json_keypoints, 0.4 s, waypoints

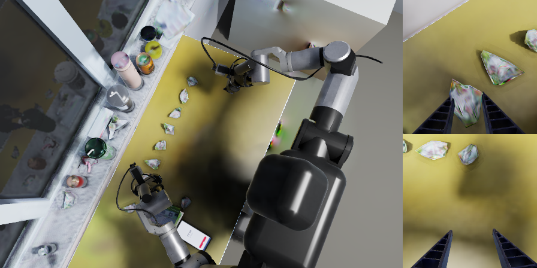R 345 -422 111, 43 6 -90, 15 -99 0, 57. L 496 104 54, 43 -28 -86, -55 -83 0, 38. Camera 253 53 1429, 7 -16 -98, -91 -41 0
{"right": {"points": [293.2, -429.3, 219.1, 339.4, -383.5, 111.1, 351.1, -460.0, 111.4]}, "left": {"points": [444.7, 138.4, 156.9, 480.1, 80.2, 54.0, 511.9, 128.2, 53.9]}}

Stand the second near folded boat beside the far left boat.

{"right": {"points": [293.2, -429.5, 219.1, 339.4, -383.4, 111.1, 351.1, -460.2, 111.3]}, "left": {"points": [455.2, 146.2, 116.9, 490.7, 88.0, 14.0, 522.7, 136.8, 13.9]}}
